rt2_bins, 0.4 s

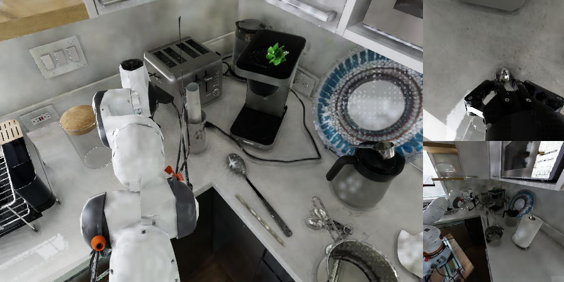R 698 438 15, 10 7 -99, -33 -94 -10, 32. Camera 92 -54 802, 62 23 -75, 35 -94 0

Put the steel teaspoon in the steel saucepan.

0 128 128 130 128 128 128 255
